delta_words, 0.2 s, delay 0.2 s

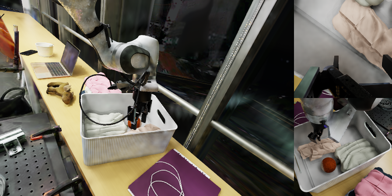R 53 410 482, 9 97 -21, 53 13 84, 72. Camera 548, 11 49 86, 98 -21 0

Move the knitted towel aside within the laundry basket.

R left 76 up 39 away 22 tipaway 7 ccw 5 tipleft 4 open 1
